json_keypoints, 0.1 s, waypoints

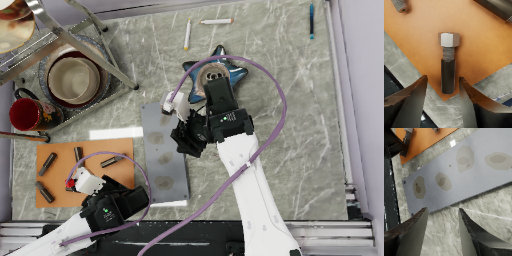R 326 -78 122, -12 84 -53, 87 -17 -46, 45. L 155 137 43, 18 53 -83, 82 -54 -17, 46. Camera 304 -194 707, 10 15 -98, 3 -99 -14
{"right": {"points": [340.1, -178.8, 185.5, 297.9, -72.5, 136.6, 354.6, -83.6, 106.8]}, "left": {"points": [133.6, 73.0, 142.0, 182.1, 119.2, 37.1, 127.8, 155.0, 48.5]}}

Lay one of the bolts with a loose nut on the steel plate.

{"right": {"points": [339.9, -179.1, 186.3, 298.6, -72.9, 136.8, 354.8, -84.1, 107.6]}, "left": {"points": [132.8, 70.3, 124.1, 182.9, 113.2, 18.8, 129.3, 149.1, 28.0]}}
